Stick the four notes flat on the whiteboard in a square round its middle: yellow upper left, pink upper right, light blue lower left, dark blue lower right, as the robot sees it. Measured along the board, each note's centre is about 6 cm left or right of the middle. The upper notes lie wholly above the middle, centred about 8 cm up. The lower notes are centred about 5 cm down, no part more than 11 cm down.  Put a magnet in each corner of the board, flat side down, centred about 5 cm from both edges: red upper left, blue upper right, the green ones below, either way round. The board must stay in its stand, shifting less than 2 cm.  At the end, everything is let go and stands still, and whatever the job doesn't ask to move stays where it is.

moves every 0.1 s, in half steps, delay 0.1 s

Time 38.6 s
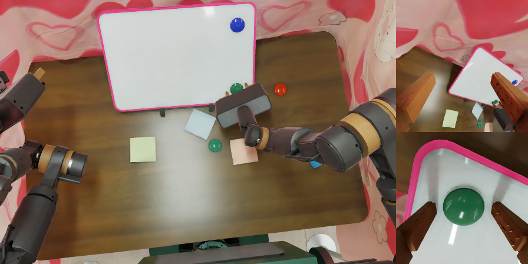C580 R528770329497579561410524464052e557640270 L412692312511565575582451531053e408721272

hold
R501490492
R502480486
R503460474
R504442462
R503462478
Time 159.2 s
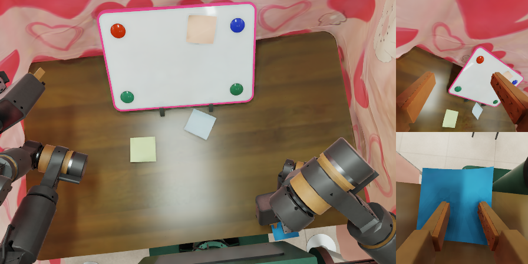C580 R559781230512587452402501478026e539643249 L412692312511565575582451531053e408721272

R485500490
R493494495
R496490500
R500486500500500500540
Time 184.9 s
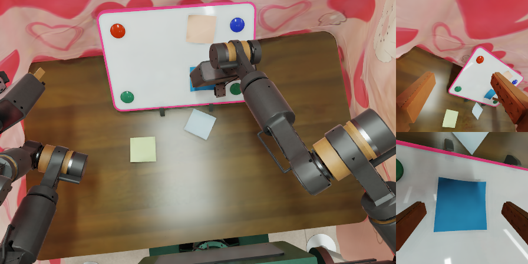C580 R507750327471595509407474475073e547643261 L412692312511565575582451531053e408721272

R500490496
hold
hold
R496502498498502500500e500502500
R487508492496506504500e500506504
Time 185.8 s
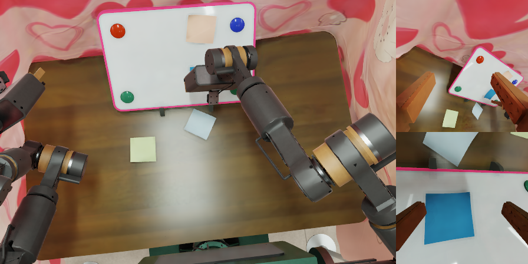C580 R500755322467594503406467492073e547643261 L412692312511565575582451531053e408721272

R442540459475532511500e496530518
R437540454471534511500e496534520
R435540450467536510500e495538522
R432538448465540510500e496540520
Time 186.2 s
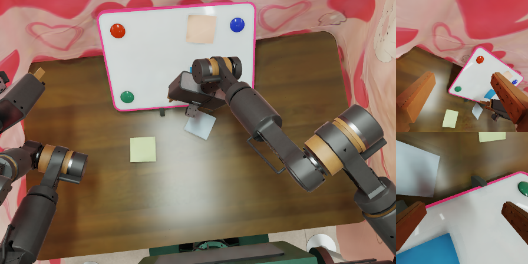C580 R486763312458591493411461525073e546650265 L412692312511565575582451531053e408721272

R432536446463542508500e494540517
R434532444461540508500e494542517
R435528448461540508500e496542518
R439524451461540506500e496540516
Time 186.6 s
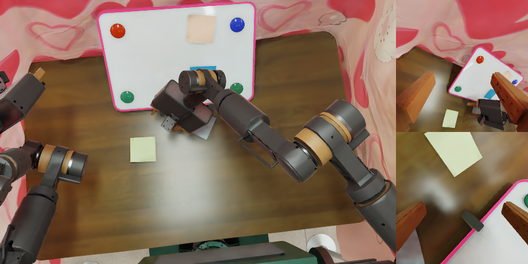C580 R471770301449584483428469562073e545659269 L412692312511565575582451531053e408721272

R445520453461536504500e497540512
R448518458463532504500e497538510
R456514463468530502500e497532508
R463510468472526501500e497526506
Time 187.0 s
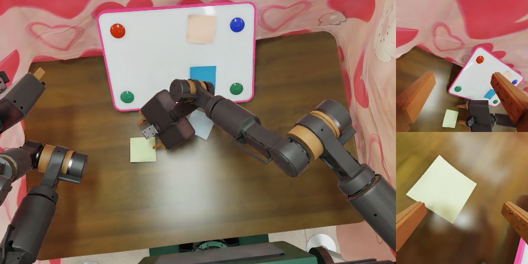C580 R460774292441577475448488585073e544667271 L412692312511565575582451531053e408721272

R471506476476520501500e498522504
R480504484484514502500e500518504
R489504491492508501500e500508502
R496502496e500504500
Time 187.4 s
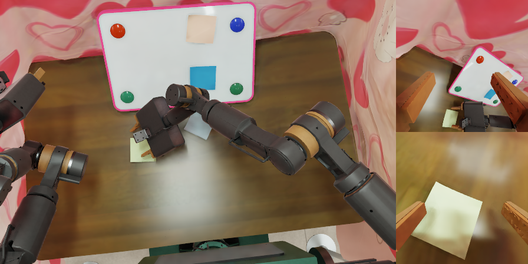C580 R455775288437572472459499591073e544670272 L412692312511565575582451531053e408721272

hold
hold
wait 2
R500502498500500500460
R500504498500500500460
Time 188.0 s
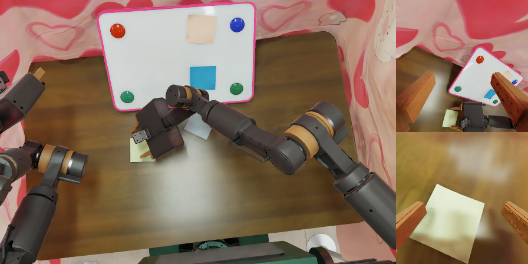C580 R455775288437572472459499591063e544671272 L412692312511565575582451531053e408721272

R500504498498500498463
R500506498500500498475
R498506498500500500486
R500506496500500500495
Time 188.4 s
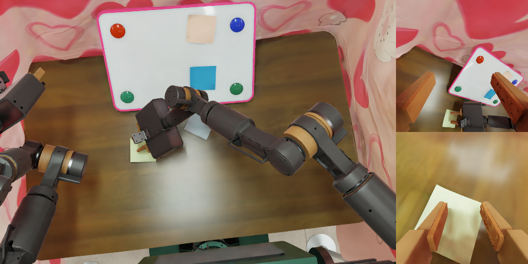C580 R455776287437572472459500591029e543671272 L412692312511565575582451531053e408721272

R500506496
hold
R500504500
R500506500
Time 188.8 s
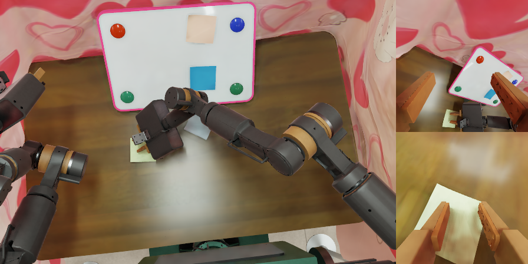C580 R455777287437572472459500591027e543672272 L412692312511565575582451531053e408721272

R500506498
R500506498
R500506498
hold
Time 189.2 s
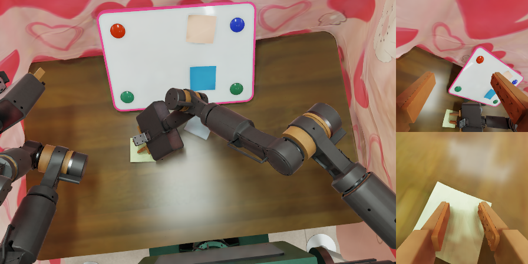C580 R455778286437572472459500591026e543673272 L412692312511565575582451531053e408721272

R500504500
R500506498
R500506500
hold
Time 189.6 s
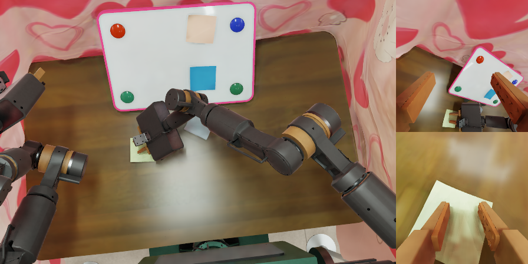C580 R455779287437572472459500591026e543673272 L412692312511565575582451531053e408721272

R500502500
R500504498
R500504498
R500504500
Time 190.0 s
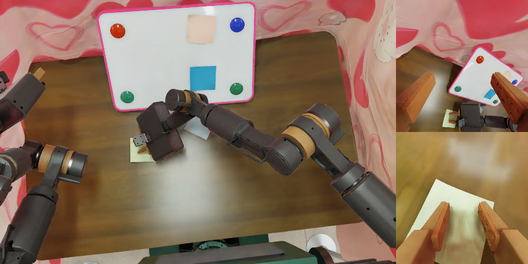C580 R455780286437572472459500591026e543674272 L412692312511565575582451531053e408721272

R500504500
hold
R500502500
R500504500
R500504500
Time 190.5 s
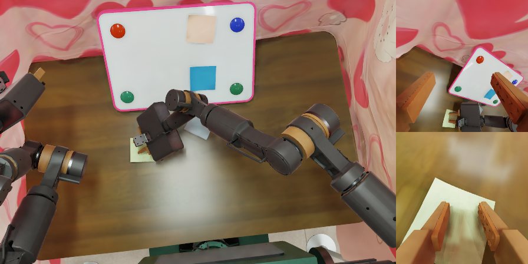C580 R455780286437572472459500591026e543675272 L412692312511565575582451531053e408721272

hold
R500502500
R500504500
hold
R502504500
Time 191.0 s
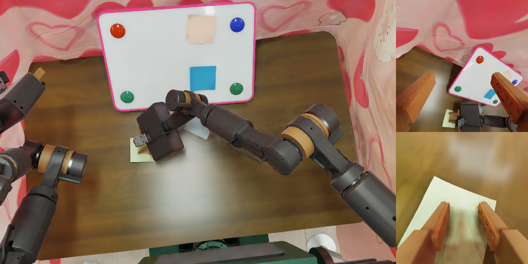C580 R455781286437572472459500591026e543675272 L412692312511565575582451531053e408721272

hold
R500502500
R500502500
R500504500
R500500500
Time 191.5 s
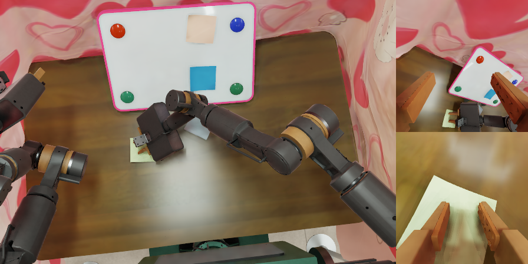C580 R454781287437572472459500591026e543675272 L412692312511565575582451531053e408721272

R500500500
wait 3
R502500500
hold
R502502500
R504502496
R506500497
R509500495
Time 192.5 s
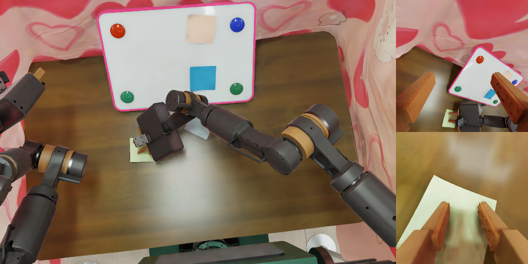C580 R455781286437572472459499591026e543675272 L412692312511565575582451531053e408721272

R513500493
R517500492500500498500
R517498490502500496500
R521500488
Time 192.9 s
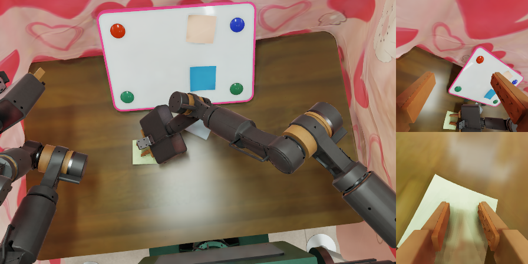C580 R458781284438573473459499591026e544672273 L412692312511565575582451531053e408721272

R524500487500498496500
R526500487501498494500
R517500492
R517500490
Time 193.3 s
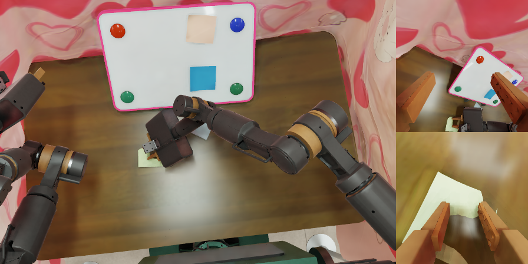C580 R462781282440575473458500591026e544667272 L412692312511565575582451531053e408721272

R524500487502500498500
R526500487502500496500
R517500490
R517500490500500496500
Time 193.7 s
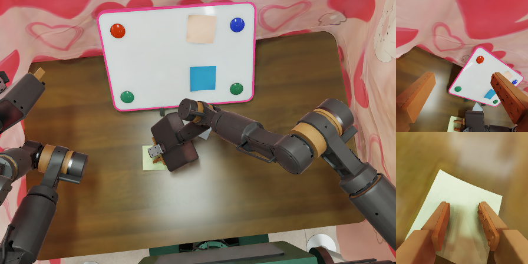C580 R467781279441576473458499591026e545663272 L412692312511565575582451531053e408721272

R523500489
R526498487502500496500
R517498490
R517500490
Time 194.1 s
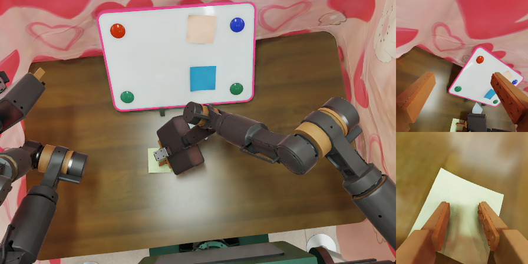C580 R471781277443578475458499591026e546660271 L412692312511565575582451531053e408721272

R523500489500498498500
R526498487500498496500
R515500490
R513502491502500498500
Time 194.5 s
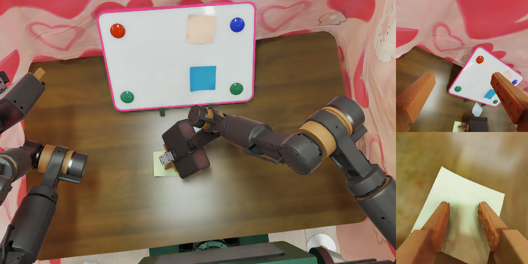C580 R475781274445579474458500591026e547657271 L412692312511565575582451531053e408721272

R517502490502500496500
R519500490
R519500490
R515498492500500498500
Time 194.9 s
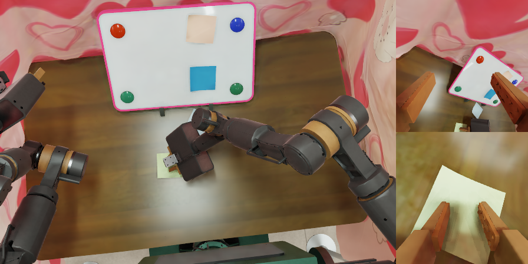C580 R479781273446580475458499591026e548655271 L412692312511565575582451531053e408721272

R513498493
R513500493502500498500
R513500493
R511498495500500498500
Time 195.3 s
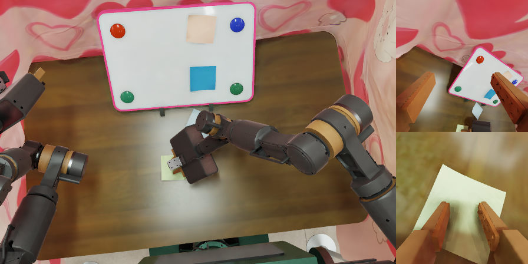C580 R482781271447581476458499591026e548654271 L412692312511565575582451531053e408721272

R511500495
R509500495
R508498497500500498500
R509500495
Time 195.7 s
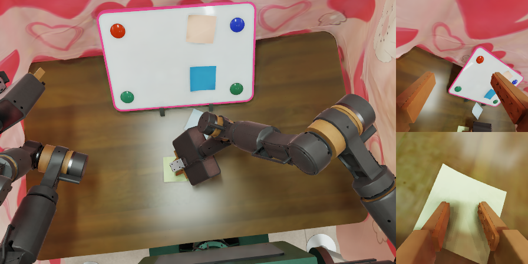C580 R484781270448582476458500591026e549653271 L412692312511565575582451531053e408721272

R506500497
R504498498
R504500498
R504500498
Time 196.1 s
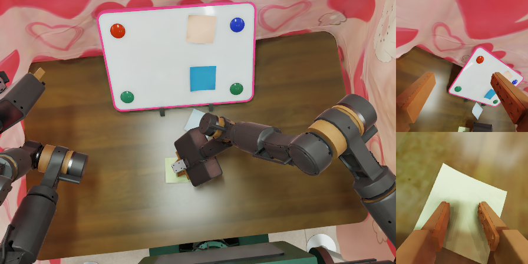C580 R484781270448582476458500591026e549652271 L412692312511565575582451531053e408721272

R506498497500498498500
R506500497
R506500499
R504500496
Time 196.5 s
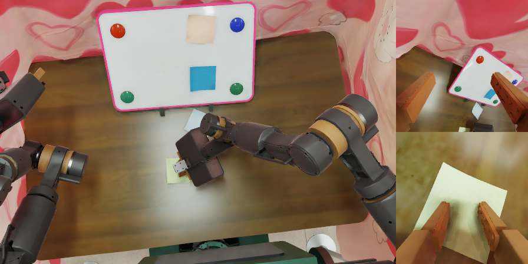C580 R486781269449583476457500590026e549651271 L412692312511565575582451531053e408721272

R504500496
R504498496
R504500496
R502502496502500498500
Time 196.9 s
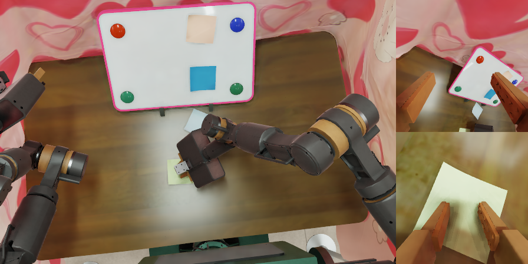C580 R487781269449583476457500590026e549651271 L412692312511565575582451531053e408721272

R502502496
hold
hold
hold
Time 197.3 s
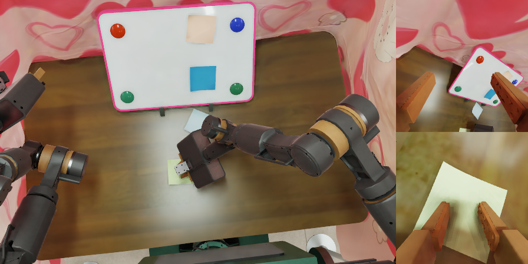C580 R487781268450583477457500590026e549651270 L412692312511565575582451531053e408721272

R502498500
R500500500
hold
R502496500
R502496500
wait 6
R498502500
R498504498
hold
R504502498
R506500497
R509500495
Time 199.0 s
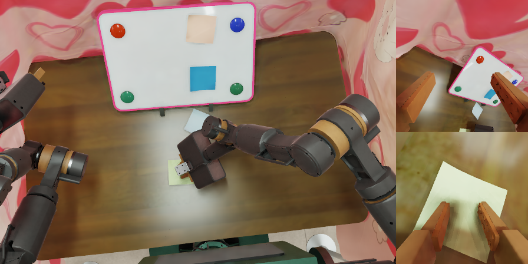C580 R487781268450583477457499590026e549650270 L412692312511565575582451531053e408721272

R511500493
R515500492500500498500
R519500490500500496500
R521500488502498496500
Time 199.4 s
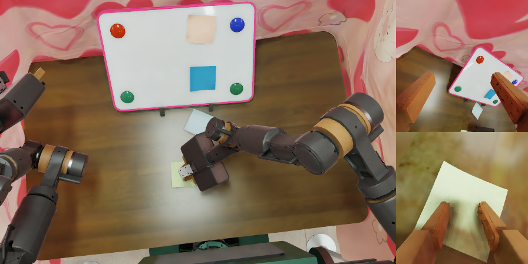C580 R491781266451584477457500590026e551649271 L412692312511565575582451531053e408721272

R524500487502498496500
R524500487
R517500490500500498500
R517500488500500496500
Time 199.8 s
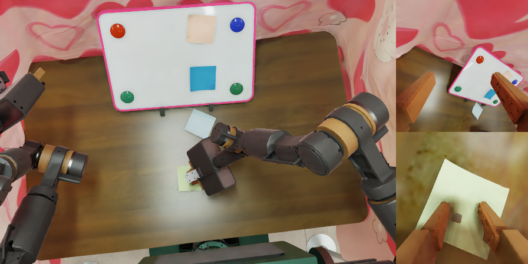C580 R495781264453585477456500590026e552647271 L412692312511565575582451531053e408721272

R522502486
R524502487
R519500490500500498500
R519500490
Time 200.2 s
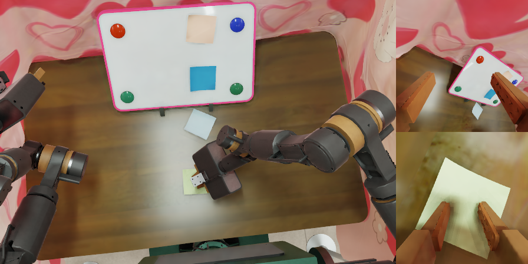C580 R500781261455586478456500590026e554645272 L412692312511565575582451531053e408721272

R524500487
R526500485
R519498490
R519498490
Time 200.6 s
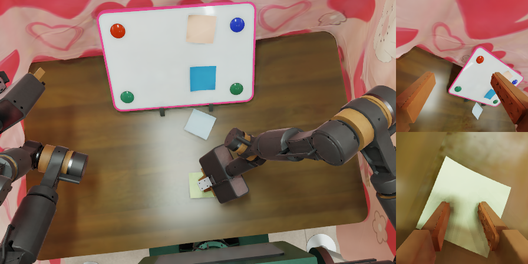C580 R505781258455587478455500589026e558645275 L412692312511565575582451531053e408721272

R521500488
R522502486
R516506488
R515504490500498500500
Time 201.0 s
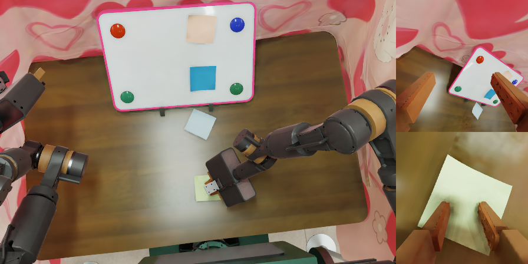C580 R509781256455586478456499590026e563645279 L412692312511565575582451531053e408721272

R521500488
R519500490
R519500492
R515500494
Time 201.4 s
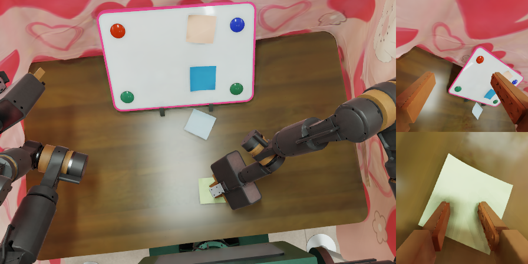C580 R513781254455587478455499589026e568647283 L412692312511565575582451531053e408721272

R515500494
R515500494
R513500493
R511500493
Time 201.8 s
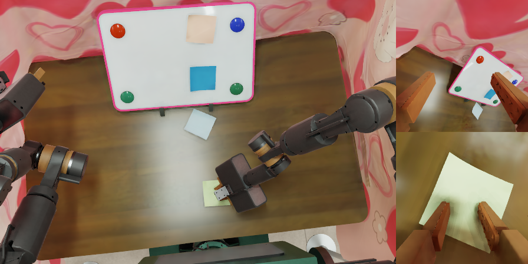C580 R516781252455587478454499589026e573648287 L412692312511565575582451531053e408721272

R511500495
R508500497
R508500497
R507504495
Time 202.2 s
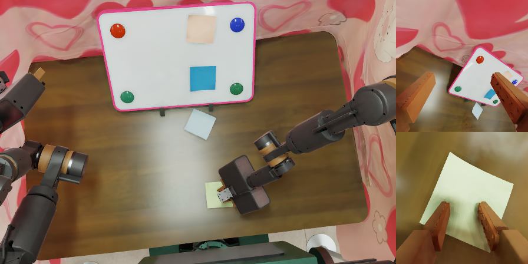C580 R518781251456587478454499589026e576649289 L412692312511565575582451531053e408721272

R504504496
R504502498
R506500499
R508500497
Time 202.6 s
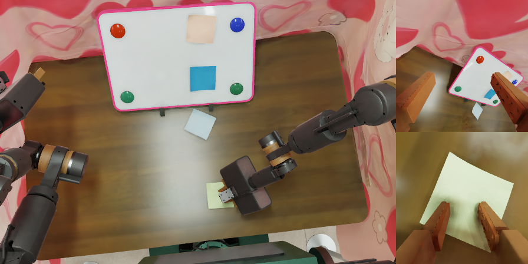C580 R519781251455587478454499589026e576649288 L412692312511565575582451531053e408721272

R506502497
R504502498e502502502
R506502499e506502503
R506500497
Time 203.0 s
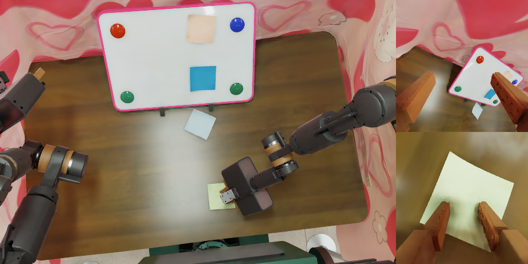C580 R520781250455587478454499589026e575649288 L412692312511565575582451531053e408721272

R506500497
R506502499
R504502498
R504500498
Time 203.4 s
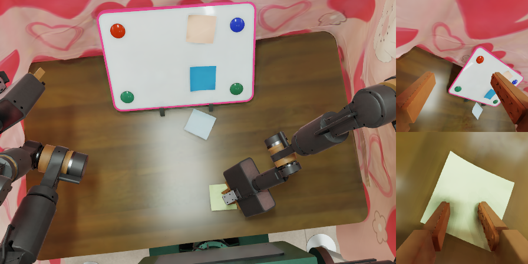C580 R521781249455587478454499589026e575648288 L412692312511565575582451531053e408721272

R506500499
R504502498
R500504500
hold
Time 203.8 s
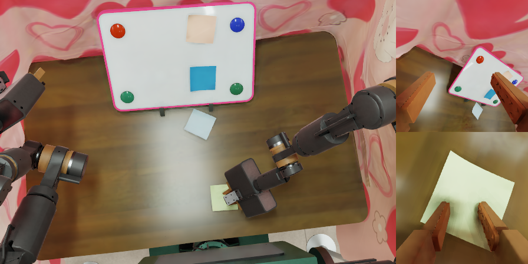C580 R521781249455587478454499589026e575648287 L412692312511565575582451531053e408721272

hold
R500500500
hold
hold
hold
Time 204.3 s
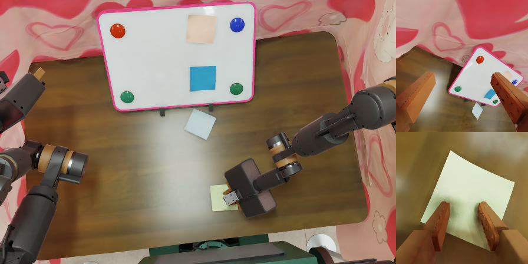C580 R521781249455587478454499589026e575647287 L412692312511565575582451531053e408721272

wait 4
R500490500
R500480500
R500486500
R500496500
hold
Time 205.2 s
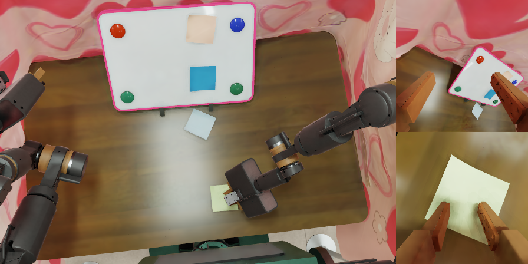C580 R522779249456587478454500589026e577646288 L412692312511565575582451531053e408721272

hold
R498500502
R496500502
R494500501
R494502501
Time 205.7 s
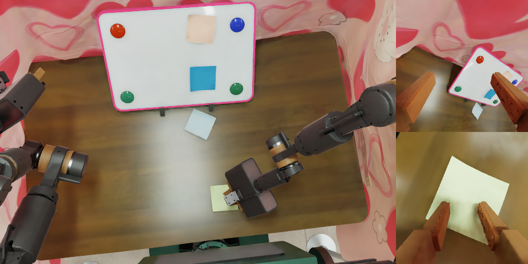C580 R521779249456587478454500589026e577647288 L412692312511565575582451531053e408721272

R494502503
R494502503
R494500501
R494500501
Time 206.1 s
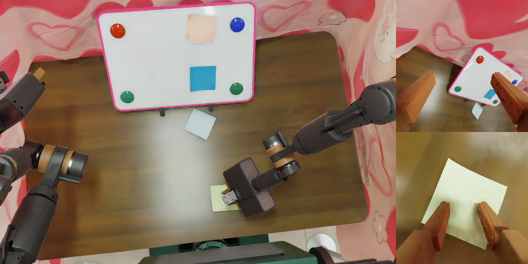C580 R520779249456587477454500589026e578648289 L412692312511565575582451531053e408721272

R494500501
R494500501
R494502503
R494502503
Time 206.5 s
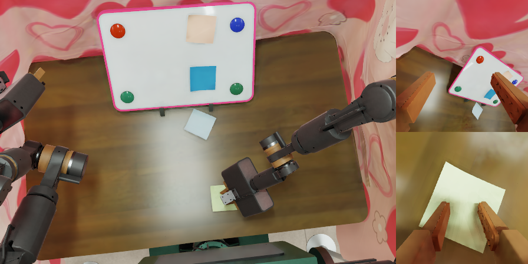C580 R519780250456587478454500589026e579649290 L412692312511565575582451531053e408721272

R494500501
R494500501
R496500504
R496502504
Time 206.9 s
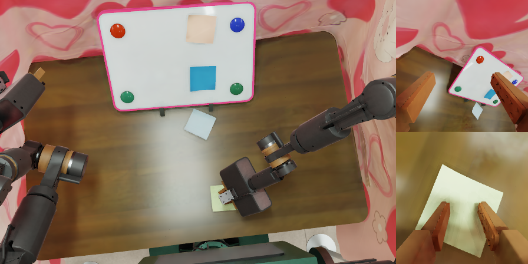C580 R518780250456587478454500589026e579650290 L412692312511565575582451531053e408721272

R494502501e468482480
R494500501e457474471
R496502504
R494502501
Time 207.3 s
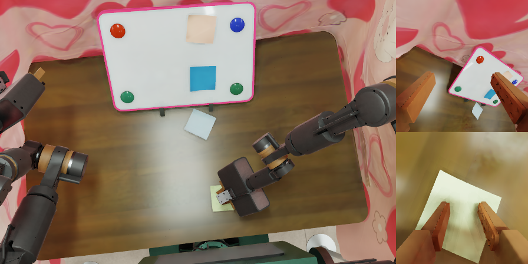C580 R517780250456587477455500589026e575648288 L412692312511565575582451531053e408721272

R494502503
R496502504
R496500504
R498502502
